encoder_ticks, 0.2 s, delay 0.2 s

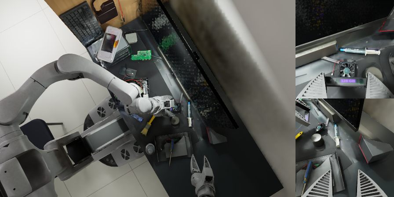R joints 4 -76 -95 -81 47 -28 57, 606 -363 149, 35 46 -81, 80 -60 0, 51. L joints 9 26 84 -89 -120 41 54, 631 -57 99, 49 -23 -84, -41 -91 1, 89. Camera 479 -58 1309, 5 9 -99, 86 -51 0
2091,1182,966,1123,2584,1728,2697,51,2150,2346,3002,1036,682,2514,2665,89

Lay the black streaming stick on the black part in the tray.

2091,1182,966,1123,2584,1728,2697,52,2127,2178,3027,1135,706,2544,2627,48
